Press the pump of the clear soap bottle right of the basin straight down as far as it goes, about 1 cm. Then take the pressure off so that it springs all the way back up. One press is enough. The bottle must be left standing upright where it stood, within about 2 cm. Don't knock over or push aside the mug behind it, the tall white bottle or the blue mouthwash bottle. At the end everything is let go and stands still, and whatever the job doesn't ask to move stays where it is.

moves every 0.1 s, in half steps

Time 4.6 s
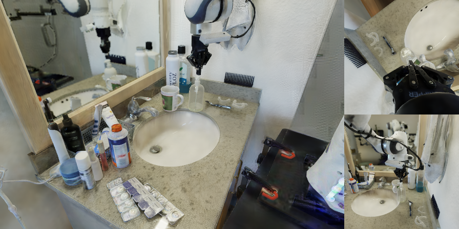C531 R531578471502600498415501447000e586461379

R503550490
R503552488
R505560486
R507566483
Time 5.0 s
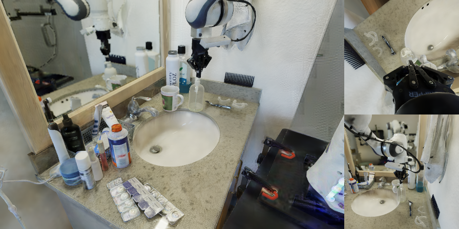C531 R531582471501600499415501447000e585462380

R507570481
R508566479
R508564479
R507554481
R505542486
R503528490
R499514492
R499514492
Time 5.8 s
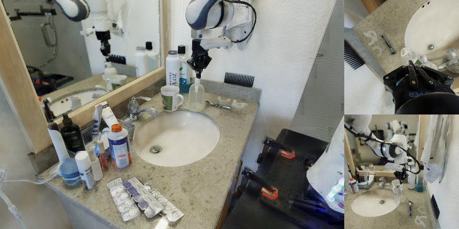C531 R531582472501600500415501447000e585462380

R499516492
R501520490
R501524490
R501524490
R501524490
R501524490
R501524490
R501524490
R501524490
R501524490
R501524490
R501524490
R503512488
R505502484
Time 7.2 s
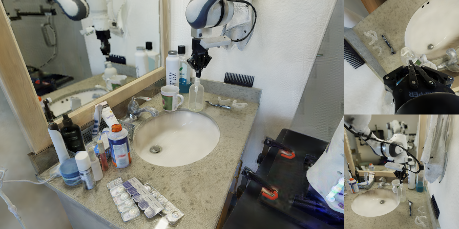C531 R531581472500600500415500447000e586461379

R507486483
R507474483
R507458483
R507444483
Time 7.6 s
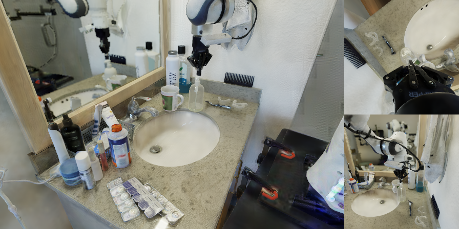C531 R531578471501600499415500447000e587460378

R507420481500500500540
R506404477500500500540
R508402473500500500540
R508406471502500500540
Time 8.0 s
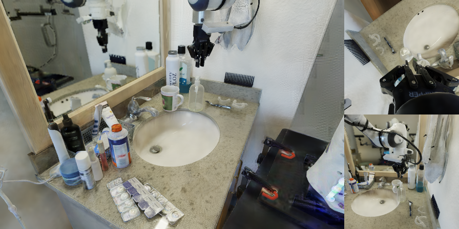C531 R532566469500600498415499447027e590457374

R506426471502500500540
R504444474502500500540
R504468478502500498540
R505484484502500498538
